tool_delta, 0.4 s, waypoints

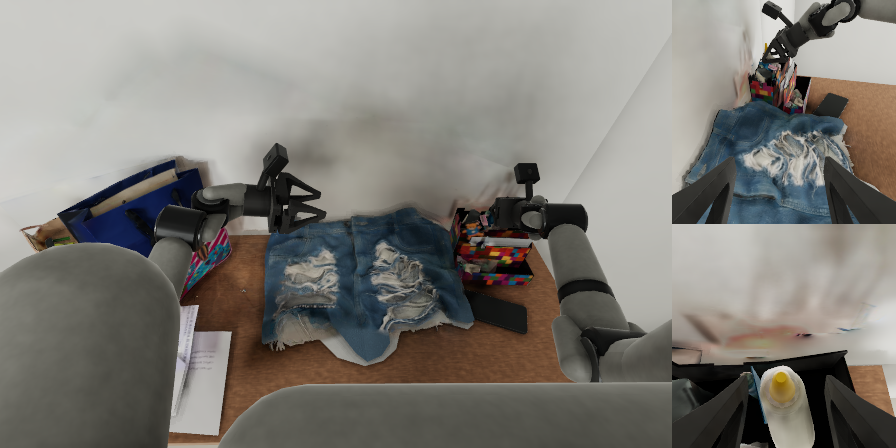R 413 559 603, 0 62 79, 100 0 -1, 48. L -36 419 467, 95 26 19, 20 -1 -98, 55. Base. Camera 687, 0 71 70, 100 0 0

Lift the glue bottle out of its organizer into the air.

R500499500500500500501 L500501510498499501501 B500500500
